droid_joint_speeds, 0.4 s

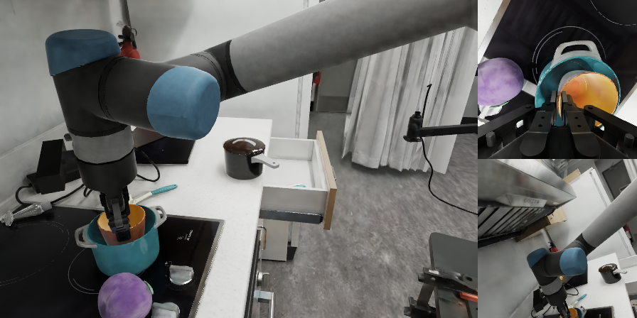R joints -175 -55 77 -116 -95 -44, 718 173 287, 10 -8 -99, 75 -65 12, 5. Camera 375 444 614, 39 -81 -45, -90 -43 0

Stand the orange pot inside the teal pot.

[0.00, 0.00, 0.00, 0.00, 0.00, 0.00, 1.00]
